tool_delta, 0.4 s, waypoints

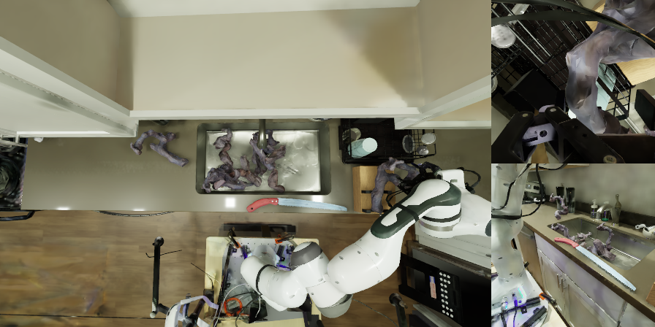R 600 907 52, -6 88 46, -63 33 -70, 71. Camera 1150, -6 99 10, 100 6 0

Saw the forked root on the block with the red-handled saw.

R503496497500501499499
